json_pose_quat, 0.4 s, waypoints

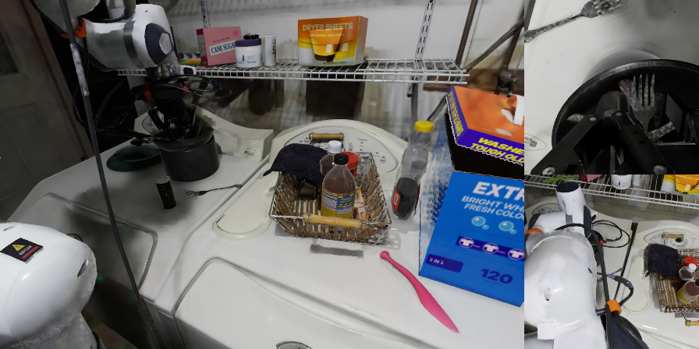R 536 254 148, 2 0 -100, -48 88 -1, 39. Camera -18 -371 463, 74 45 -51, 49 -87 -6
{"arm": {"position": [0.536, 0.254, 0.148], "rotation": [0.010, -0.245, 0.969, -0.001], "gripper": 0.039}}

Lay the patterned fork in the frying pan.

{"arm": {"position": [0.509, 0.210, 0.197], "rotation": [0.007, -0.096, 0.995, 0.004], "gripper": 0.038}}
